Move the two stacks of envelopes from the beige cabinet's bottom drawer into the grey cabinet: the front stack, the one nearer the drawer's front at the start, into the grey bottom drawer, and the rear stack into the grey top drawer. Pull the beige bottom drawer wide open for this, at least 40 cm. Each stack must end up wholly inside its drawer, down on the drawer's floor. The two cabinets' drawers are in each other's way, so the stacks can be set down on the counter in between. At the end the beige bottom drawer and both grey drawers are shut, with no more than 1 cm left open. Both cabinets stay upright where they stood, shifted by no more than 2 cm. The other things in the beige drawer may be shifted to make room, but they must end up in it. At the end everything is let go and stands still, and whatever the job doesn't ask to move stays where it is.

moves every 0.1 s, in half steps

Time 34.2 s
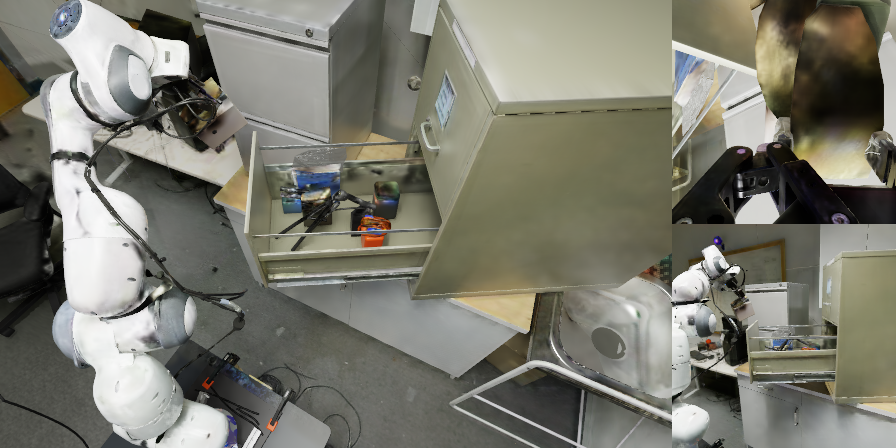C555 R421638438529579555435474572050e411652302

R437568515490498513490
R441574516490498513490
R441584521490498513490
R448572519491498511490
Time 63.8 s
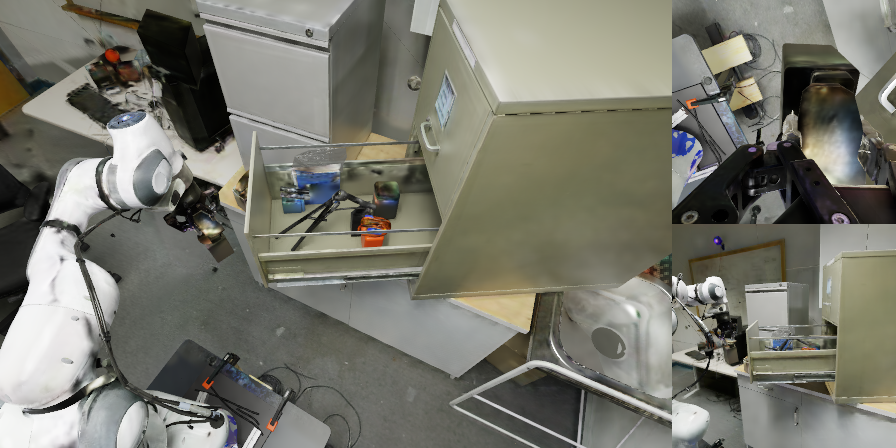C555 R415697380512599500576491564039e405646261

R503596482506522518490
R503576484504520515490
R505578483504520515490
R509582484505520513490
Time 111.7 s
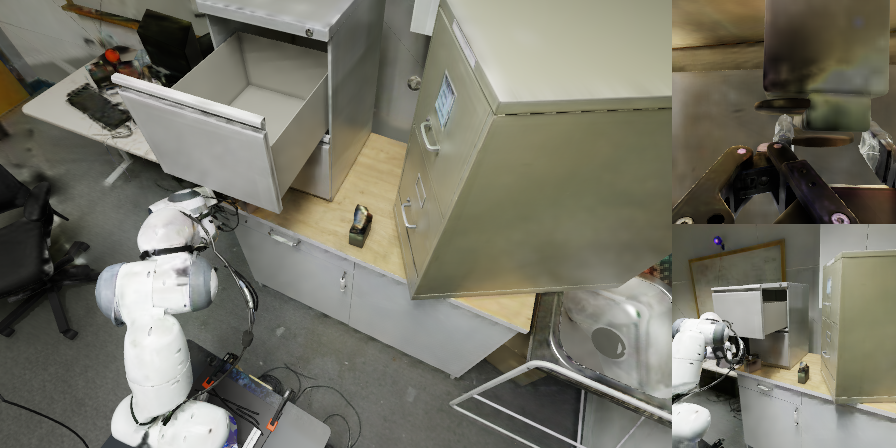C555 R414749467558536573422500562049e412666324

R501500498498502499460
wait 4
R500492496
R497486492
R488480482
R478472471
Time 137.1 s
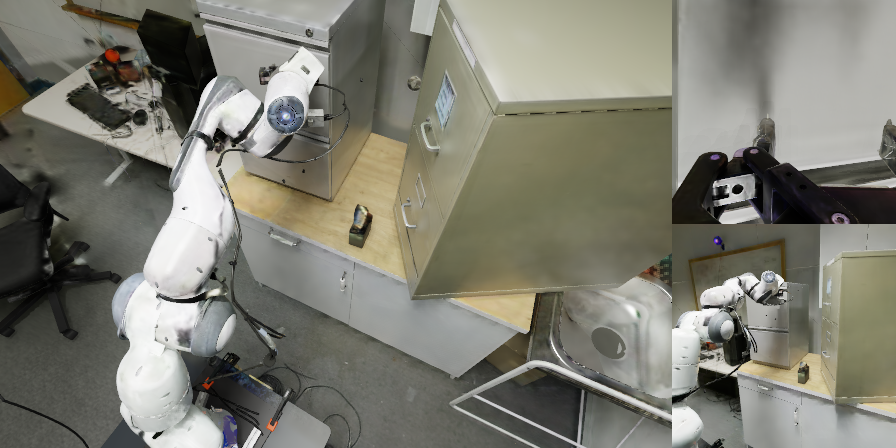C555 R468633467491529595400500491077e427657306

R497498446496498500509
R496502448494498499500
R494506454494496499500
R491508459494496499500
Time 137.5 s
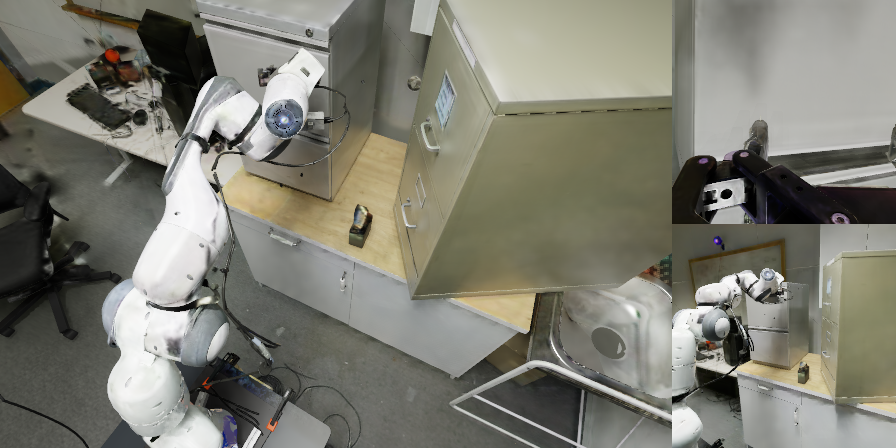C555 R469631462492529595400500492082e426654302

R490510461494496499500
R492510462494494499500
R492508462494494499500
R493508466494494499500
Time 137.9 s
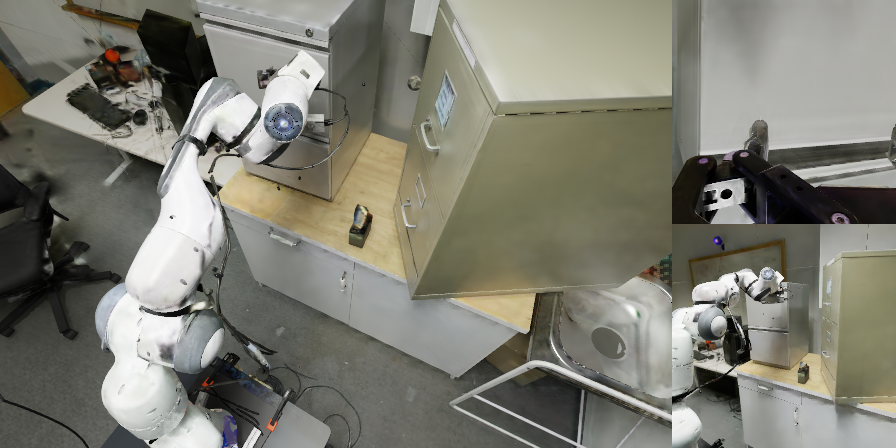C555 R469630459492529595400500492082e425653300

R490510472494494499500
R490512478494494499500
R488514482493494501500
R490514483493496501500
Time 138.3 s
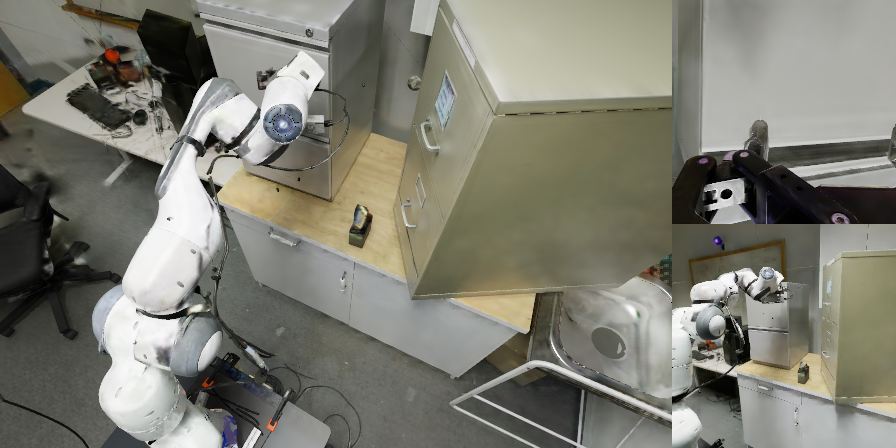C555 R469630458492529595400500492082e424652298

R492512483493496501500
R494508484496496500500
R494504489
R496502494
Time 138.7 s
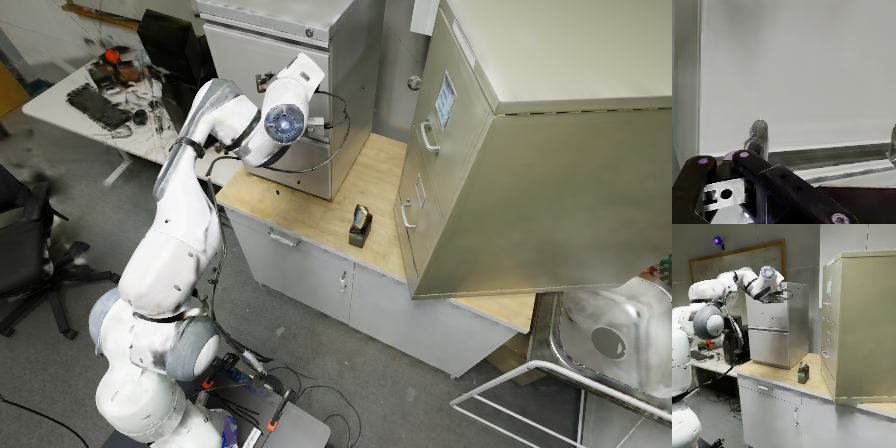C555 R468631456490531594401500490082e424652297

hold
hold
hold
hold
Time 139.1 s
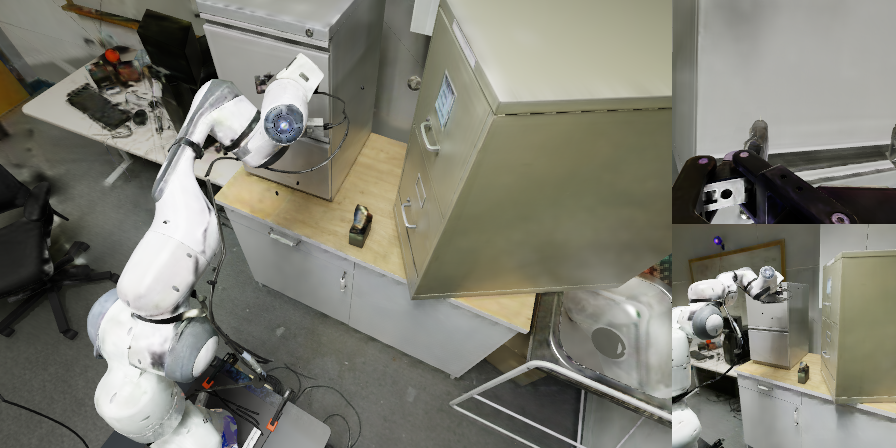C555 R468632456490532594401500490082e423651296

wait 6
R498510506495508487500
R496522509491516475500
R493534510488524462500
R486540512487528460500
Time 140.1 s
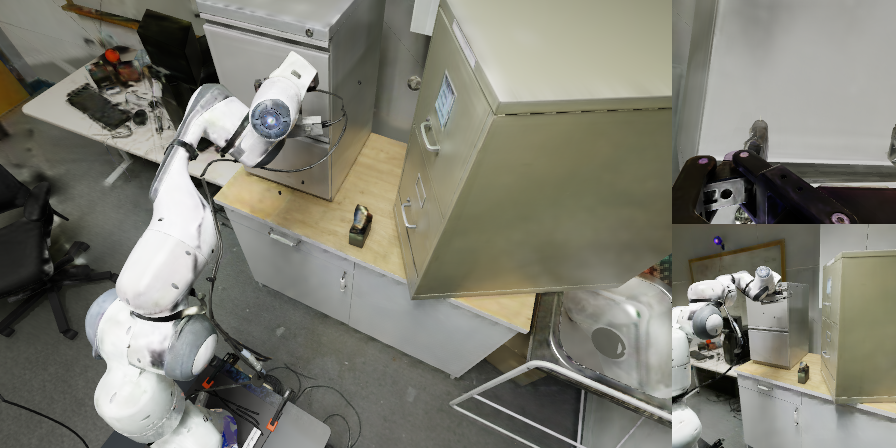C555 R468635457500537593401513495082e423651297

R483544504488530458500
R486544496489530459500
R490546487490530457500
R493548482493530456500
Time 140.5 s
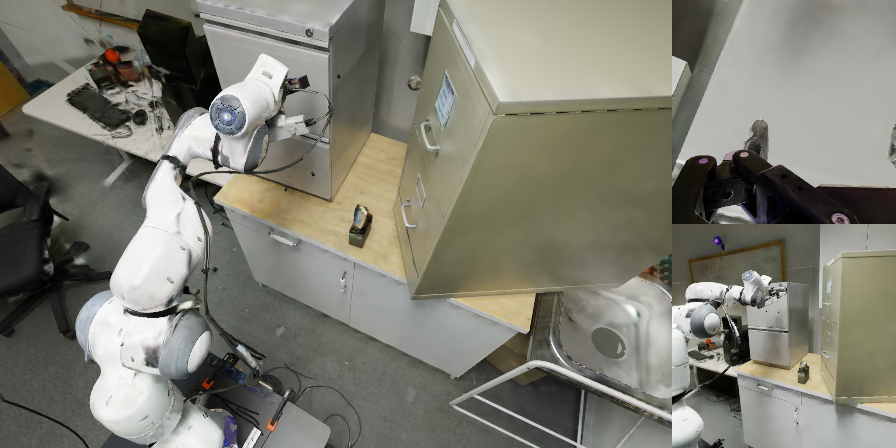C555 R466642459521541589407536506082e420651296

R492548477495528455500
R491550476497524455500
R488552473499522456500
R486552472500520454500
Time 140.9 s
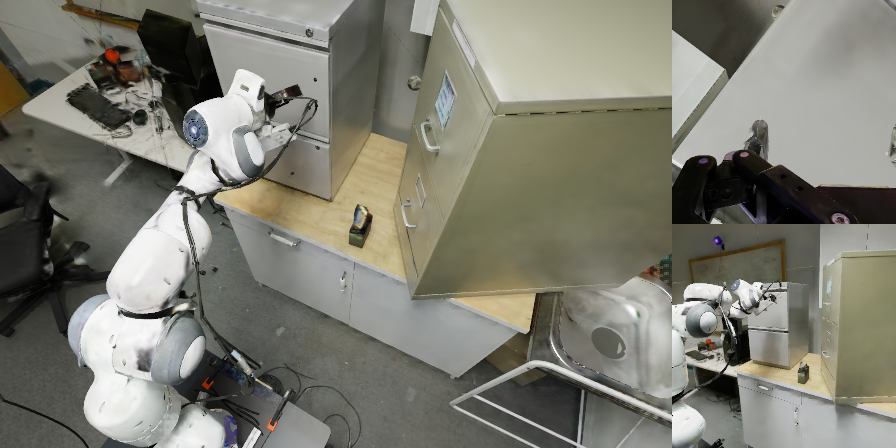C555 R467651457543537583420558515082e418650293

R485554470503518453500
R483556469503516453500
R485560463504516454500
R486560461504516454500
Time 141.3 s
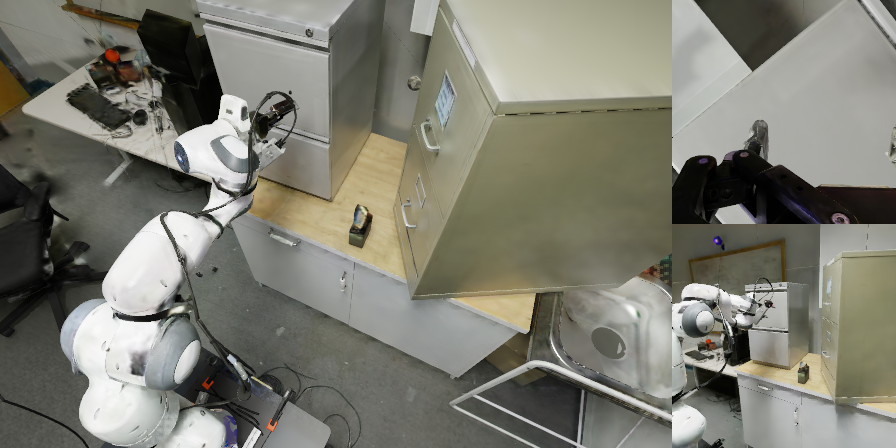C555 R467661454558524578440577521082e417649291

R485558459505514452500
R481558457507512453500
R479558458508512451500
R478558460508510451500
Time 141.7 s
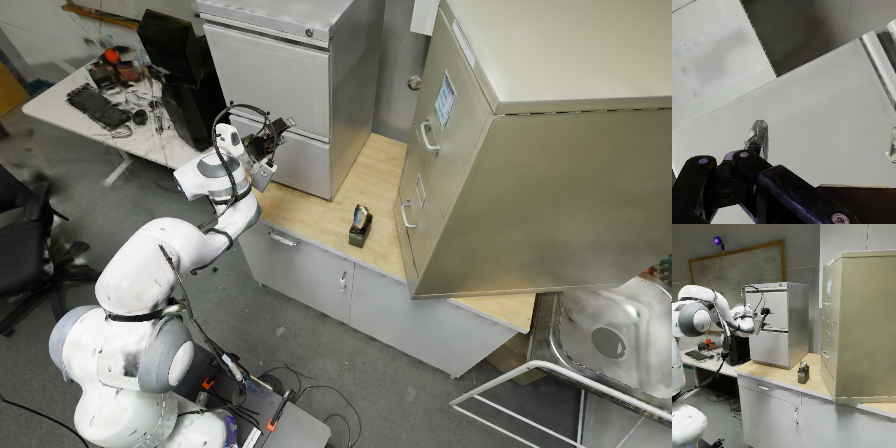C555 R468671449569508572464590525082e415648289

R476558464508508451500
R477560466508506451500
R481558474508506451500
R483560484509504449500
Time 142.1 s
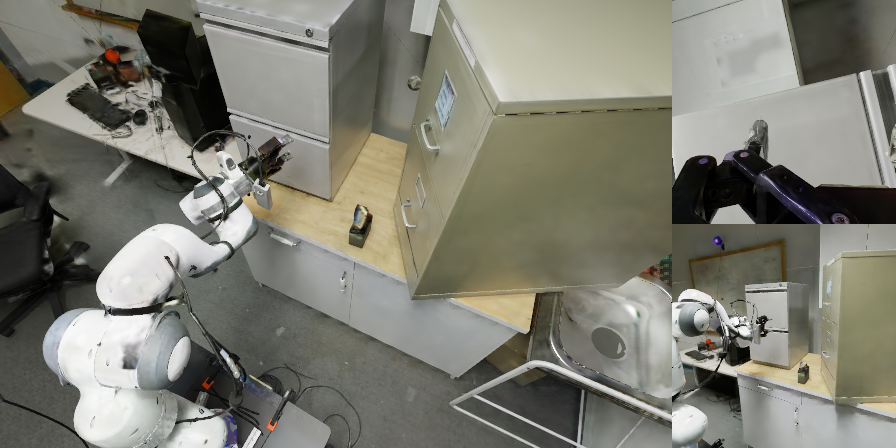C555 R469680443574489567490596527082e414648290

R489550515506502455500
R495542541508500462500
R497530558506498470500
R491516553506494481500
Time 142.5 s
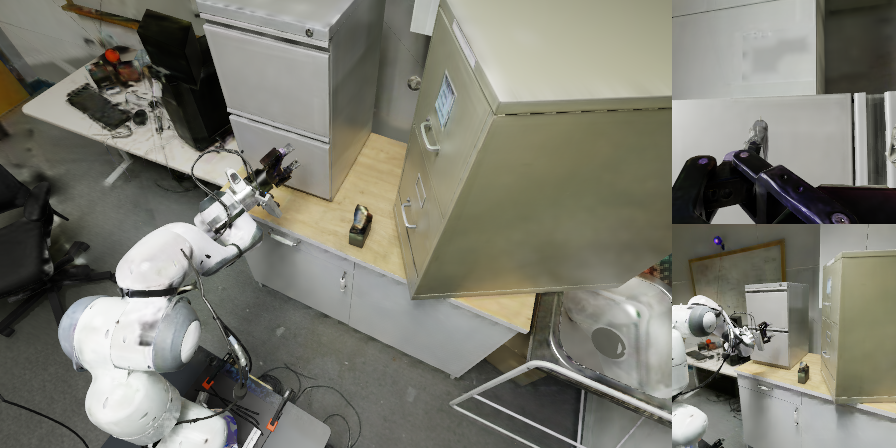C555 R472687444574474563510596527082e415650297

R489506556507490490500
R487496555507490494500
R488492554506490496500
R489494552505490498500
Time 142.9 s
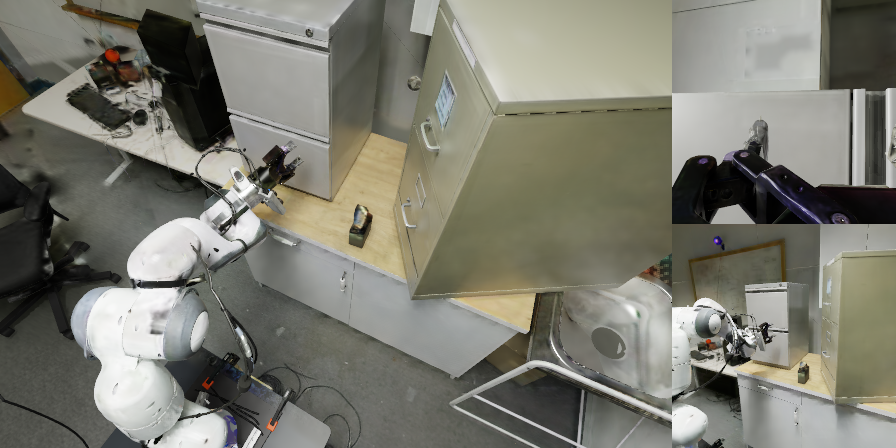C555 R473688449573472562513595528082e417652301

R489496547503490497500
R489498545503490497500
R489500545502490496500
R489500541502490496500
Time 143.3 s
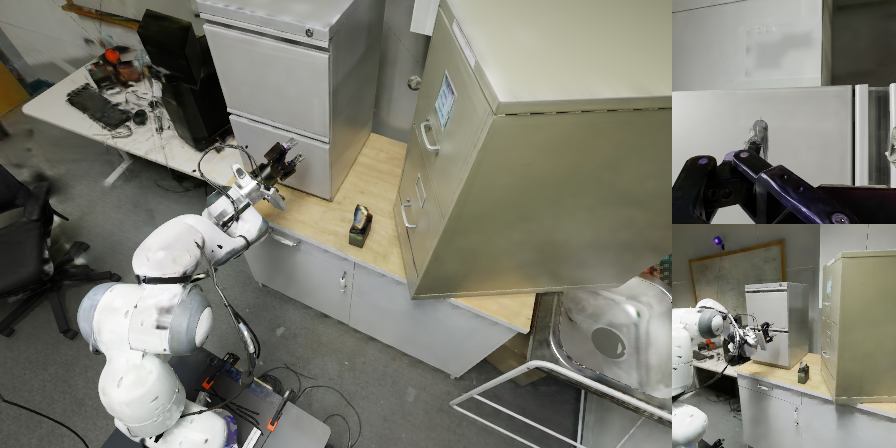C555 R473687451573472562512595529082e418653304

R490500539501490498500
R489500537501490498500
R488500534499490497500
R485500530499490497500
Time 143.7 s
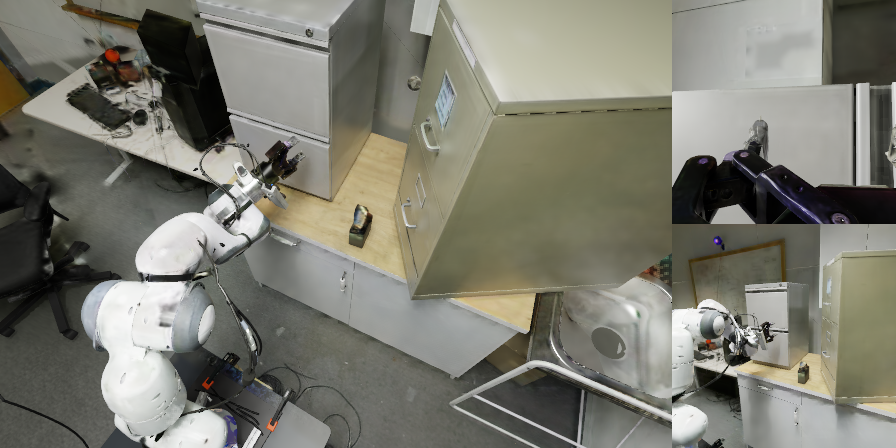C555 R474687453573471562512595529082e418654305

R486502529499490497500
R484502528499490497500
R484502528499490497500
R485504524499490497500
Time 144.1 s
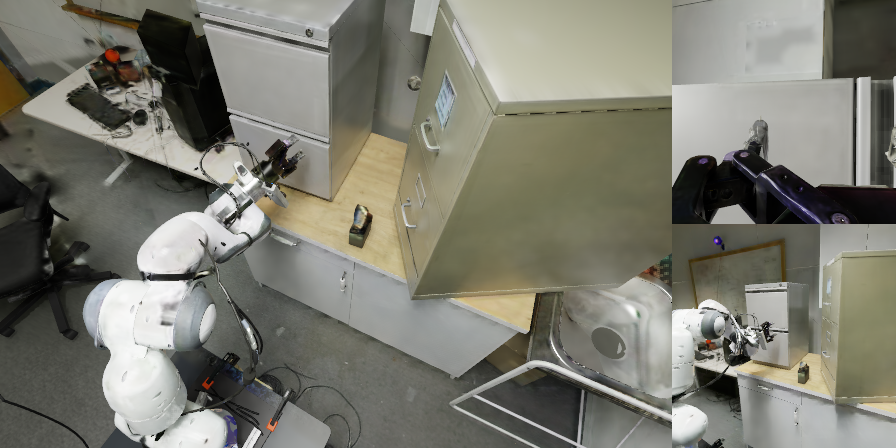C555 R473687455572471563513595529082e419655306

R488502517500494500500
R492502509
R494500504
hold
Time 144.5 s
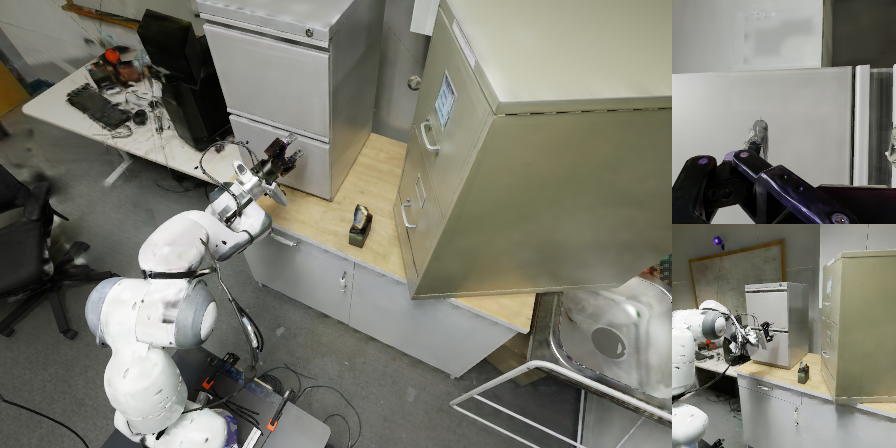C555 R472687457570471565513595529082e419655307

hold
hold
hold
hold
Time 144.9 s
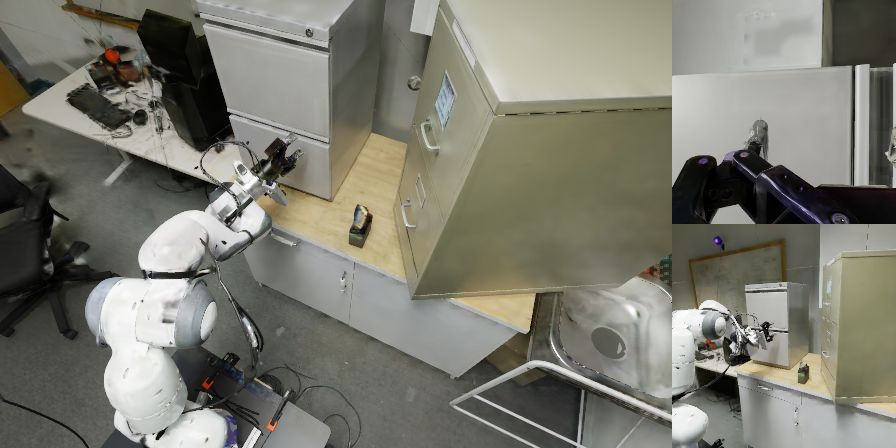C555 R472687457570471565512595530082e419655307

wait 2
R507502518
R518502540500498500500
R522502555
R527502564
R522504551
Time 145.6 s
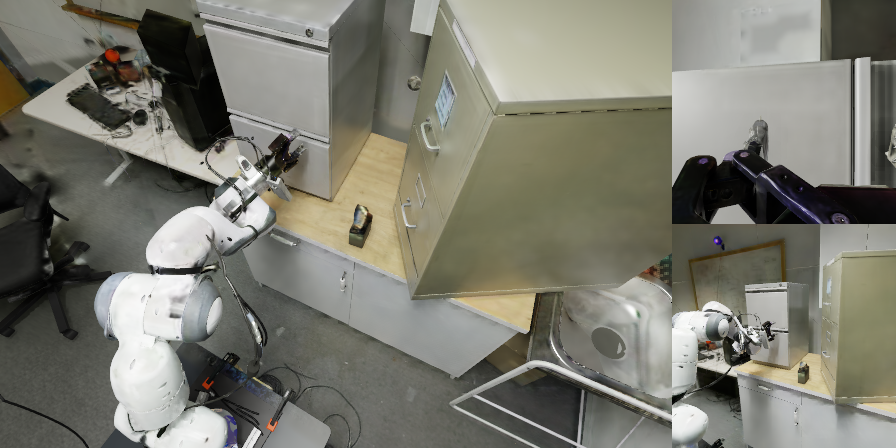C555 R475687462570471565511595530082e420658311

R518502545
R516502539
R515498537
R516496535
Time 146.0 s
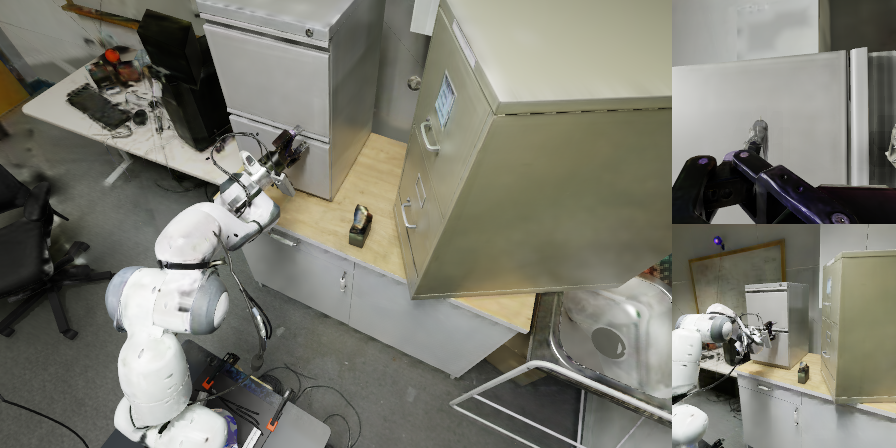C555 R476688467570471566510594531082e421660315

R514496528
R513494525495502496500
R512494523495502496500
R513496521495502496500
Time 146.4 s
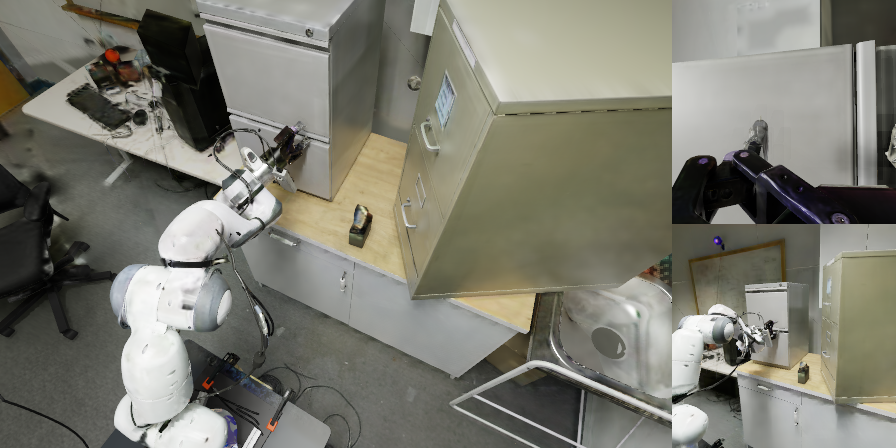C555 R477686470569470566510594532082e422662317

R508496512495502496500
R505494504495502496500
R504494502495502496500
R503496499495502496500
R503496499494502498500
R504496500494502498500
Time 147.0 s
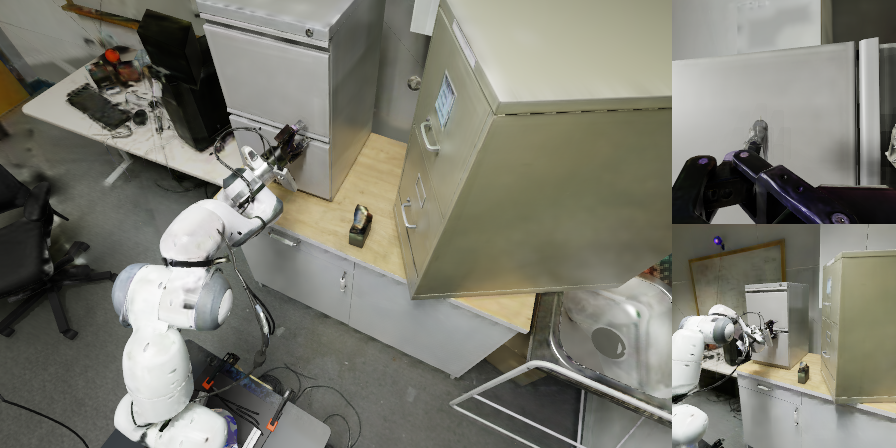C555 R477686470569470566511594532082e422662317

R504496500495504496500
R504496500497504497500
R504496500
R505498498
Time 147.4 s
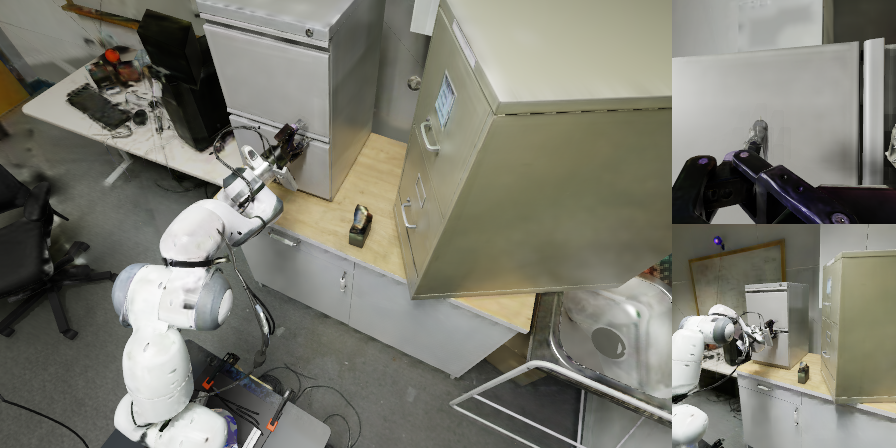C555 R478685470569470566512595530082e422662317

hold
hold
hold
hold
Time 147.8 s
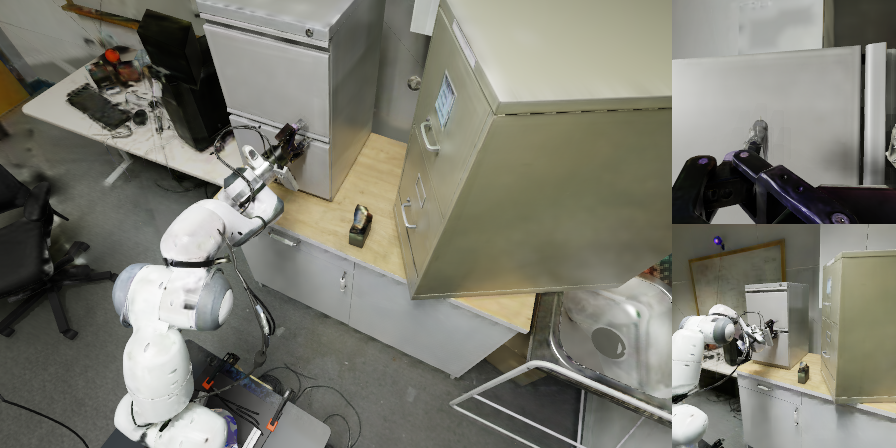C555 R478685470569470565513595530082e423662317

hold
R500494500
R503486499
R504478500
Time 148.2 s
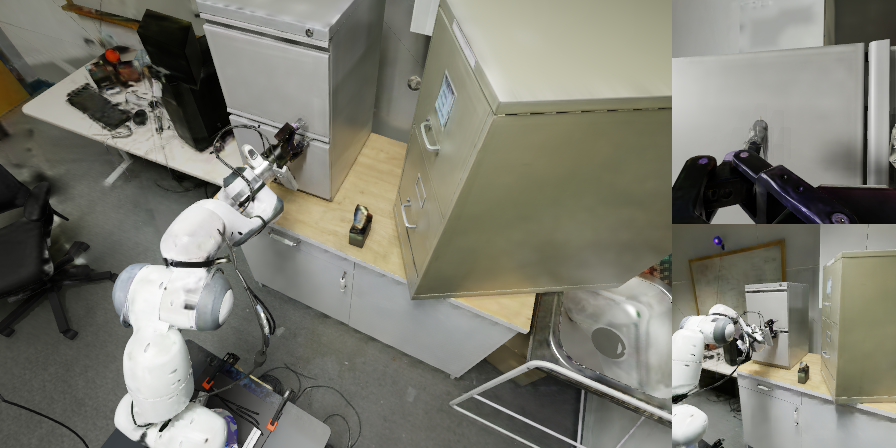C555 R478685470569470565513595530082e423662317

R503474497
R503464497
R504454495
R500442489
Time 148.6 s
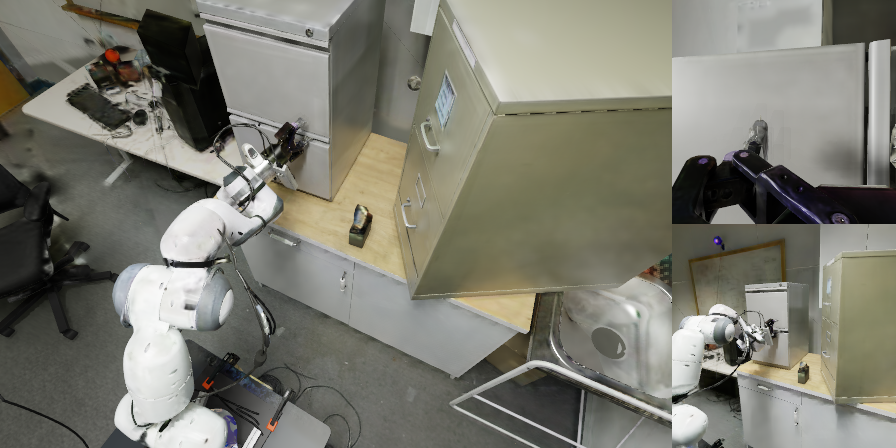C555 R478685471570471566512595529082e423662317

R496430483
R490426467
R484422452
R472422427506500496500
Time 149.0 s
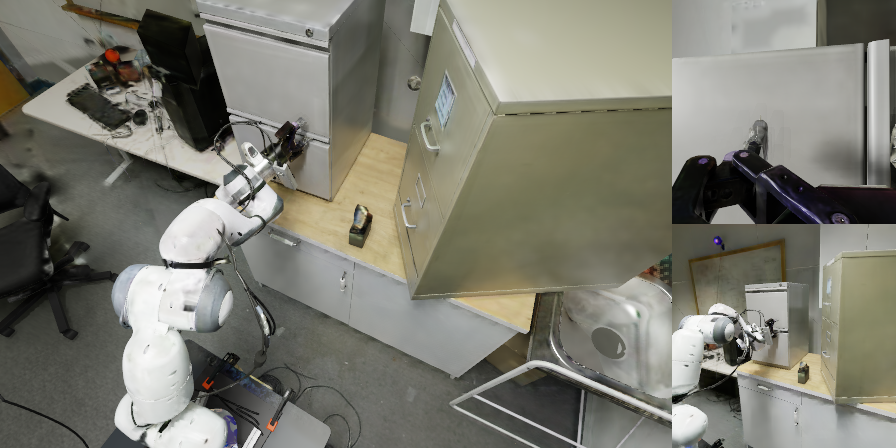C555 R478685470570474566510596527082e422661316

R464424402506500496500
R453424380506500496500
R448426367509502495500
R455426385510502496500
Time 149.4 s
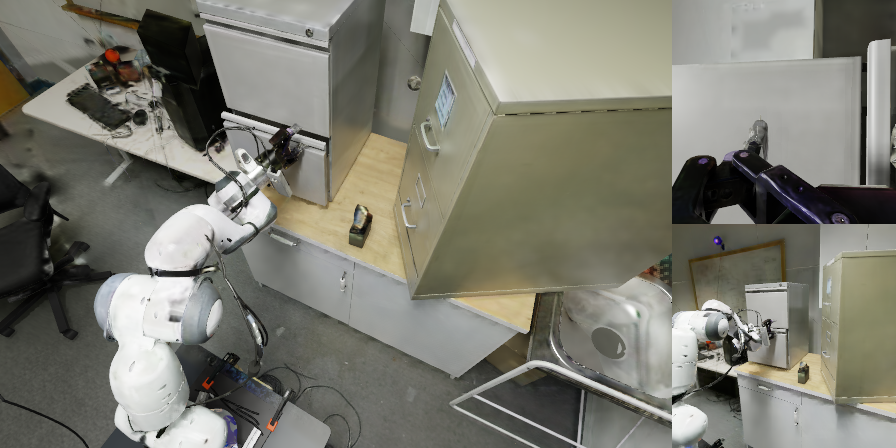C555 R474685462570476567510597524082e420656308

R457426388513502495500
R456426383515502496500
R452426373515502496500
R451426370517502496500
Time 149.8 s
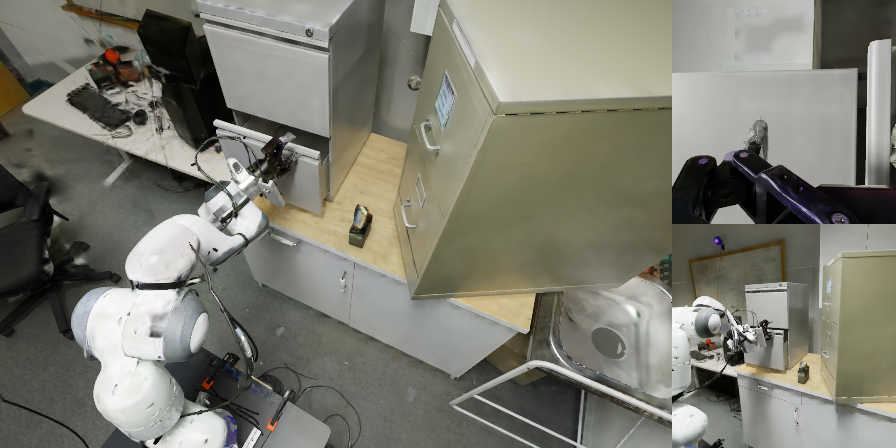C555 R470685452570477568510597522082e417652299

R448426362518502494500
R457426386518500494500
R456428383518500494500
R457428386518502494500
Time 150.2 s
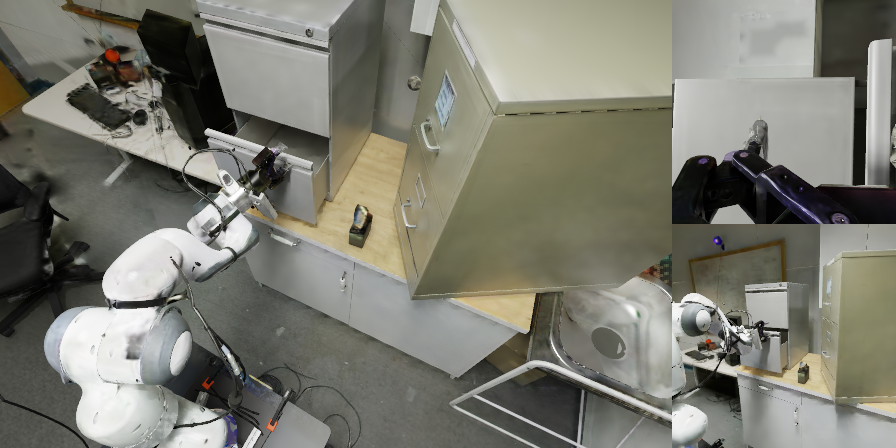C555 R465685441570477568510597522082e413648289

R453428376518502494500
R449428365519502495500
R449428365519502495500
R447430360519502495500
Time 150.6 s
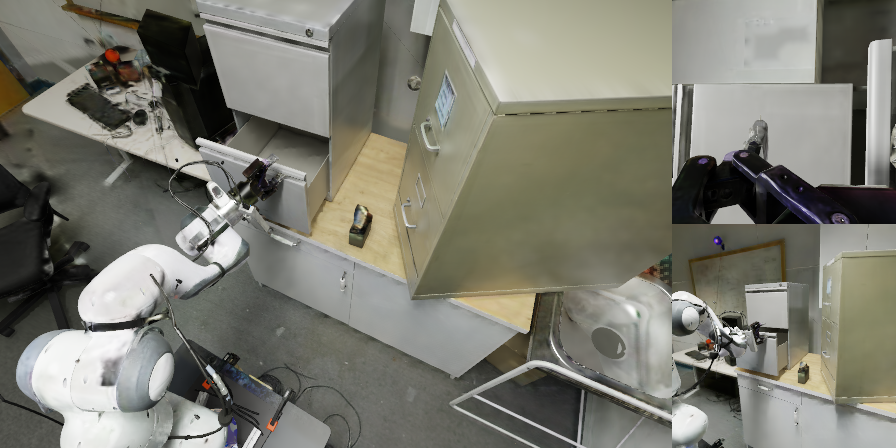C555 R461685430570477568510597522082e409646279

R445430359519502495500
R456430383519502495500
R458430389519500495500
R457432386519500495500
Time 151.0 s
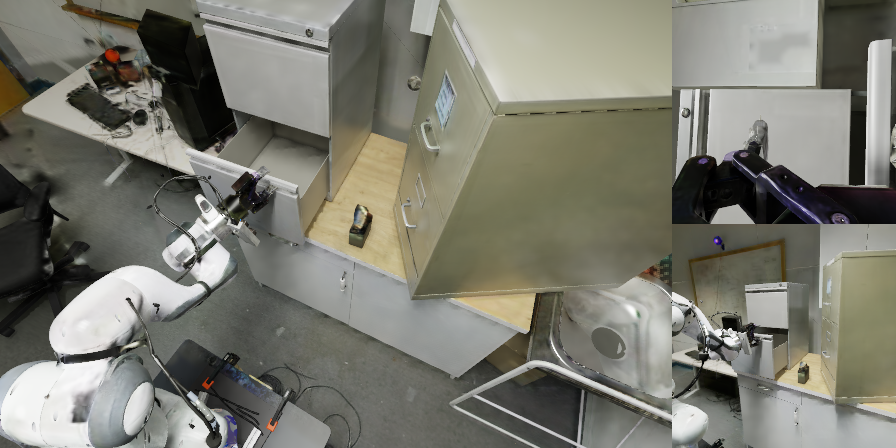C555 R456685418570477568510597522082e405646268

R454436378519500495500
R459436391519502495500
R462442401519502495500
R468448412518500494500
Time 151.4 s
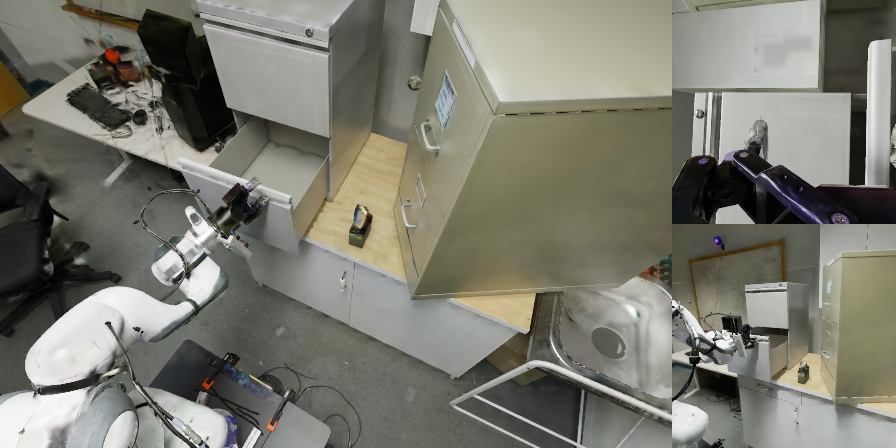C555 R452685409570477567510597523082e402647259

R479474441517500496500
R490498467517500496500
R496498479516502498500
R498506484513500499500
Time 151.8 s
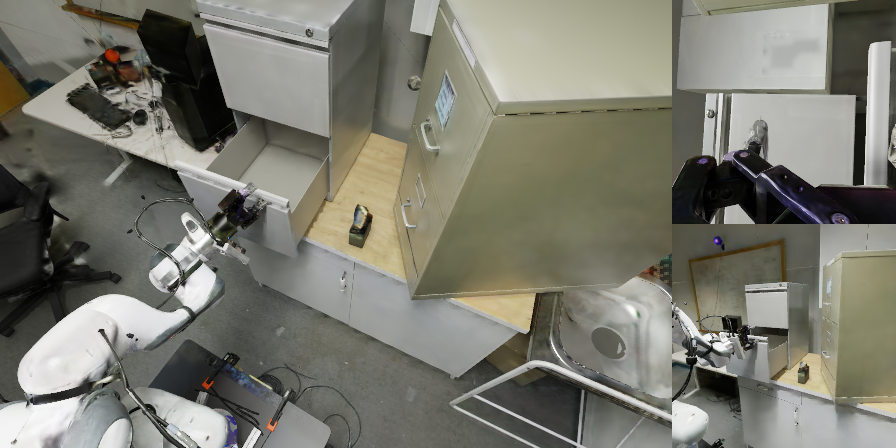C555 R450685405570473566513596525082e401647256

R499516487513500501500
R494522473510498502500
R488526462510498502500
R489518465507498503500
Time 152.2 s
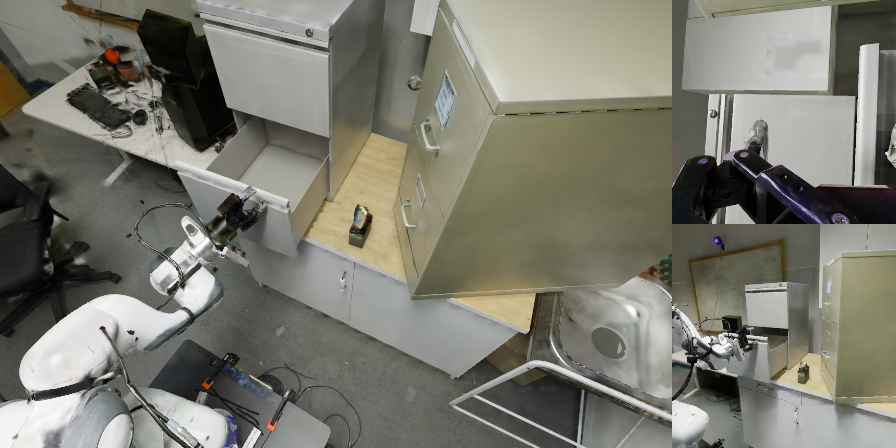C555 R449687404570471566514595526082e400647256

R488516458507498503500
R489512454508498506500
R491508450508498506500
R492506449508500506500
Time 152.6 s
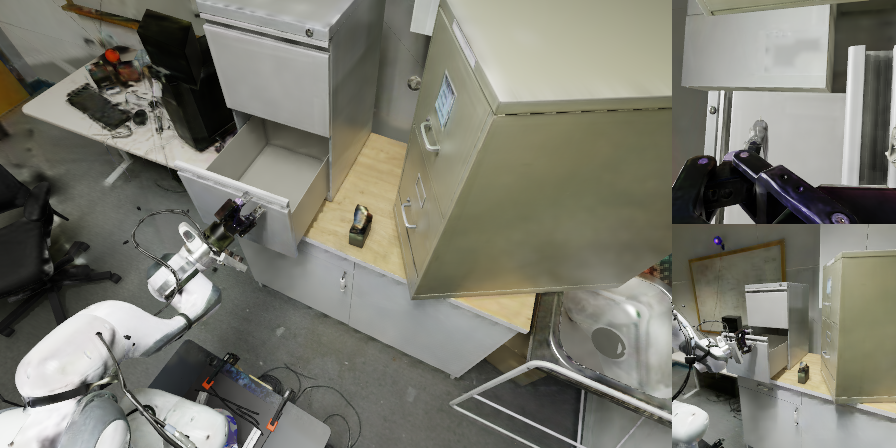C555 R448689401569471566515595526082e400648254

R493504451508500506500
R494504454508500506500
R495504456508500506500
R495504456508500506500
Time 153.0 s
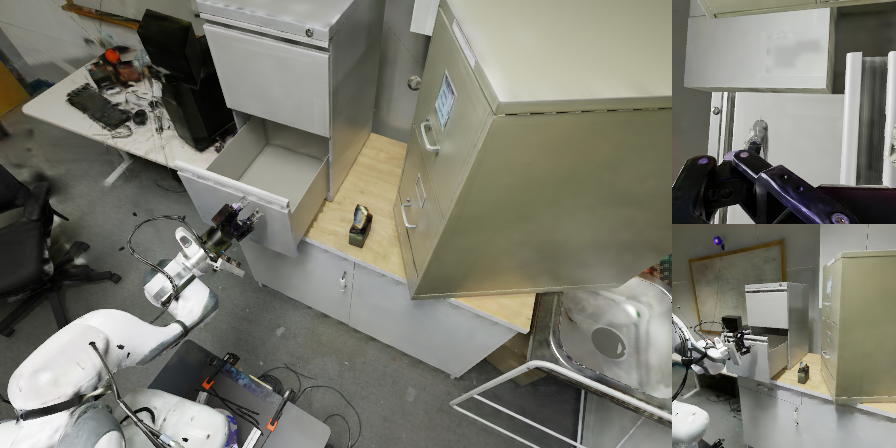C555 R446690398569471566515595526082e399648251

R497504462508500506500
R498504469508500506500
R501502472508500506500
R501502477508500506500
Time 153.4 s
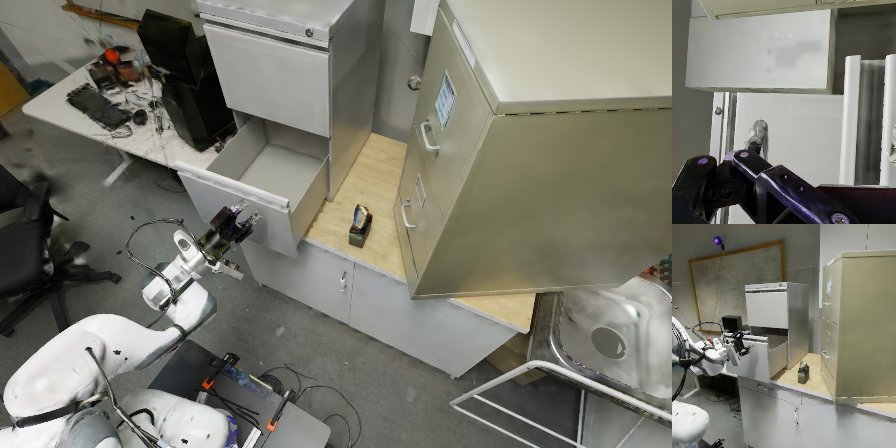C555 R446690396569471566515595527082e399649249

R503502477508500506500
R502502479508500506500
R502502481507500505500
R502500486
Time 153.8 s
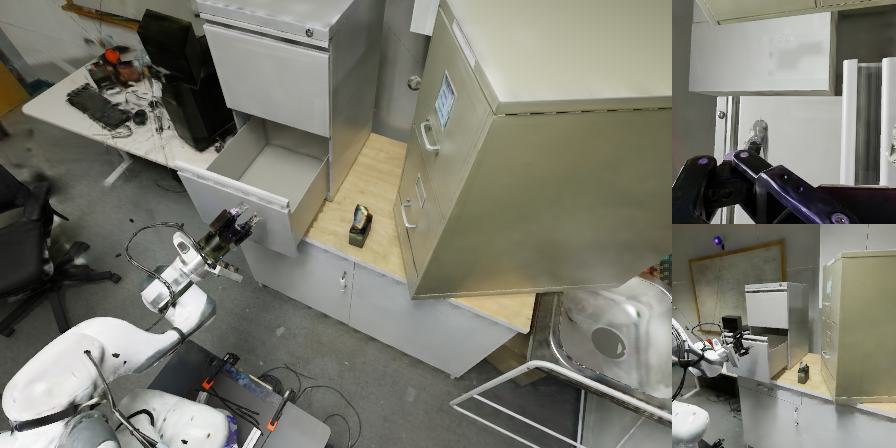C555 R445690394569470566513595529082e399649248

R504498491
R504498495
R504500500
R503502503
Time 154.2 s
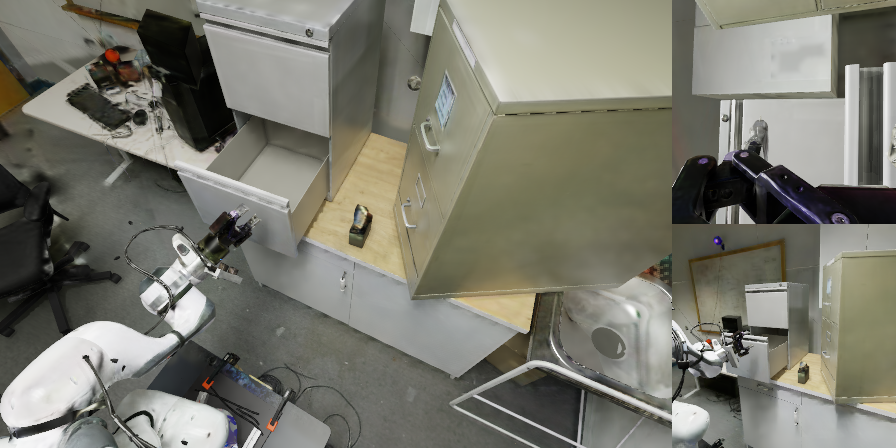C555 R446690393570470565512595530082e399650246

R500502504
R500502504
R500502504
R500502504
R500502504
R499502506
R499502506
R528506497497506507500
R557510488495512517500
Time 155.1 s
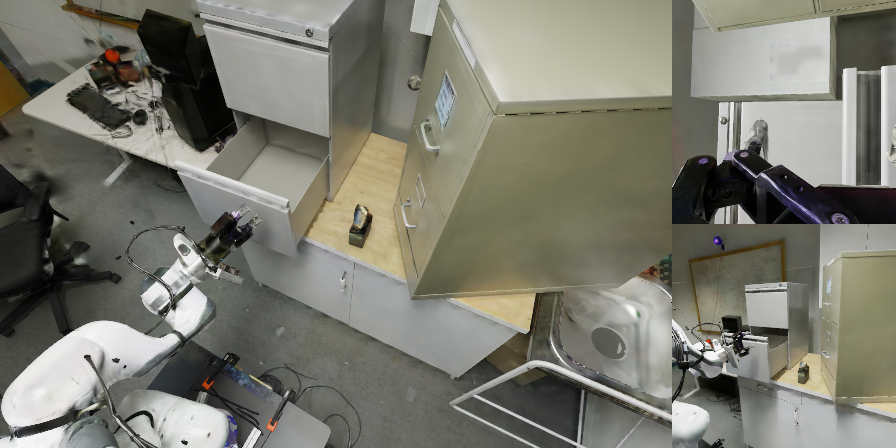C555 R448690392571471564511595530082e399650246

R581514478492518523500
R566508483492514518500
R569504482491516520500
R576504480490518524500
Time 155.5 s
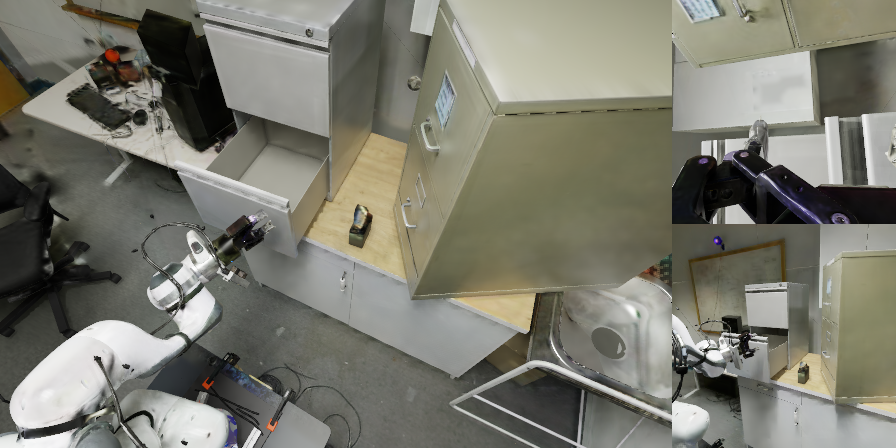C555 R458694389579481559503596527082e401650246

R584506477488520528500
R591506480487520529500
R595508482488520532500
R584506486489518530500
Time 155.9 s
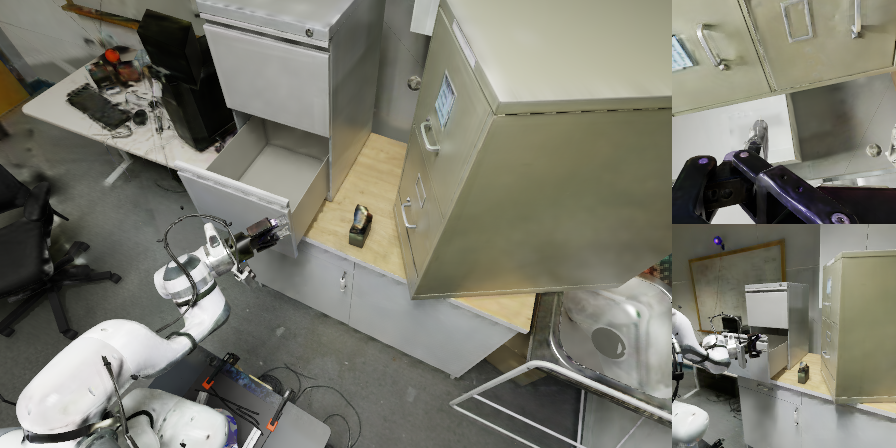C555 R472696386587496550490597524082e402649246

R586508491488518532500
R588512496487518536500
R575512504489516530500
R579514510490516535500
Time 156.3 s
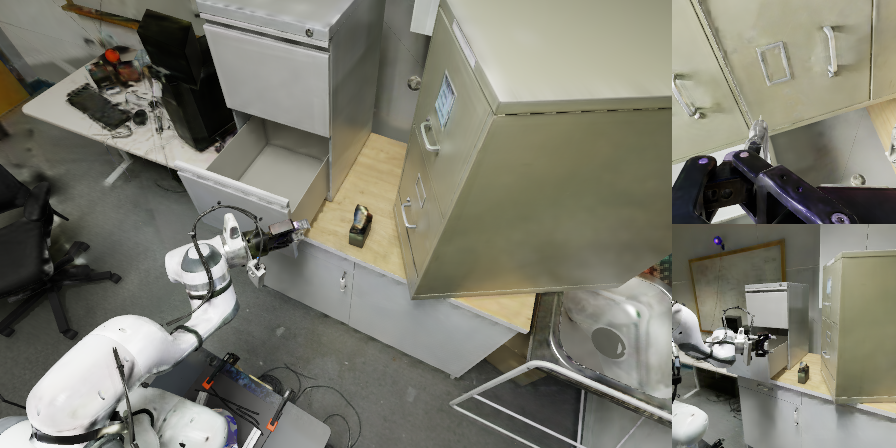C555 R484698383591513540476595522082e403649248

R582520516490518539500
R565514517491512531500
R568512525490512533500
R570518530491512537500
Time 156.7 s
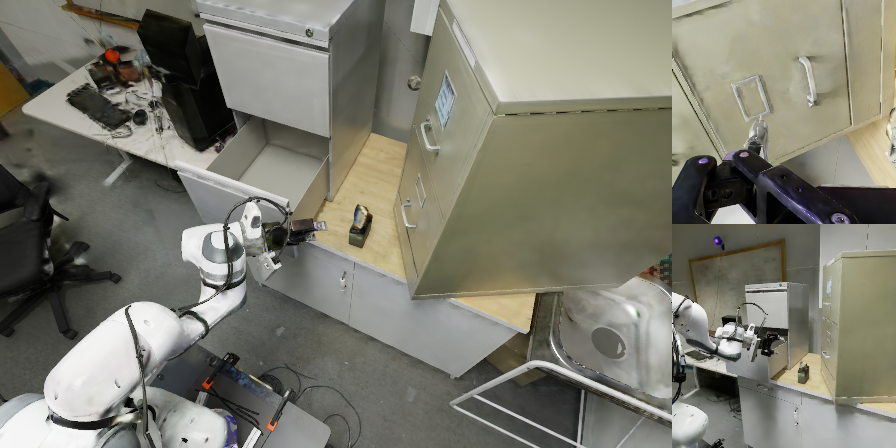C555 R493702383590531531461590522082e407647254

R573520538492514544500
R575520547493514547500
R570520560494514550500
R563520571496512550500
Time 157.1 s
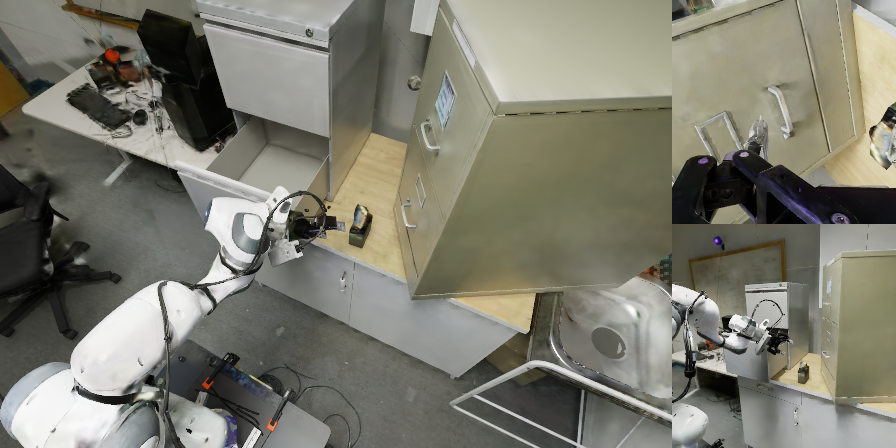C555 R503707386581554521442577525082e412646264

R554520582498510551500
R549520588498510549500
R544520591500508550500
R541518587500508550500
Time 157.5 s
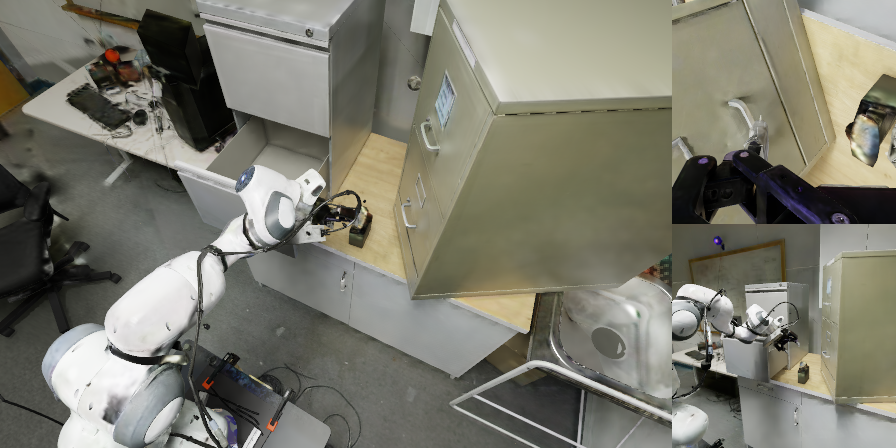C555 R509712396564575517424558530082e418647278

R537520581498508549500
R534518578498508549500
R531520574500506550500
R530518572501506548500
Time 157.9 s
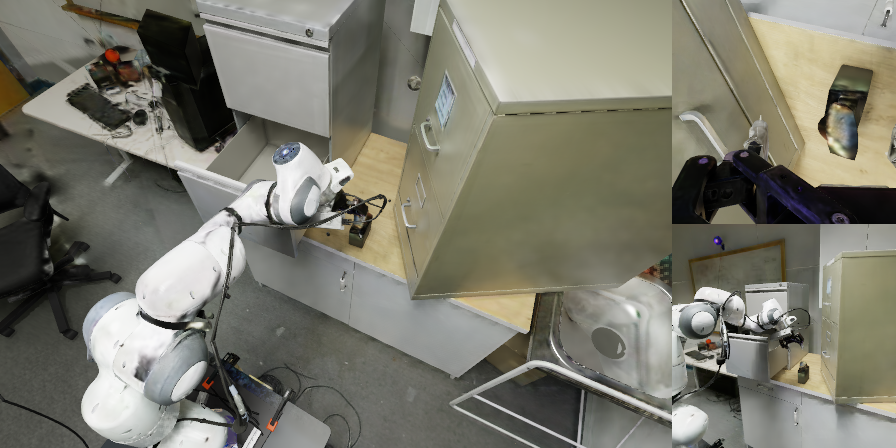C555 R511717405541590515413534535082e423650292

R529510554500502535500
R528508547502502531500
R519508541503500529500
R516508535505500530500
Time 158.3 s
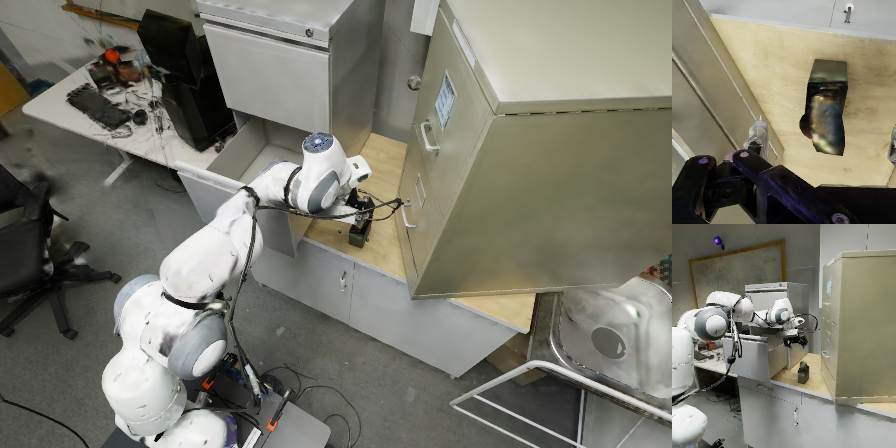C555 R513721411525596515409518538082e428655302

R516502529503498523500
R513502525504498521500
R508500523505498519500
R504500521504498521500
